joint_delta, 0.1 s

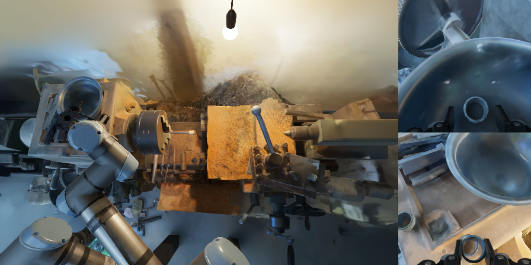R joints -45 -132 -43 -64 98 -13, 703 319 355, 27 47 -84, 87 -50 0, 29. L joints -42 -139 -128 30 94 -7, 469 597 -117, 31 45 -84, 82 -57 0, 50. Camera 521 -160 1051, 24 11 -97, 3 -99 -11

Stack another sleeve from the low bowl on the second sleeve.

R505492500509497504471 L502485513502497505490
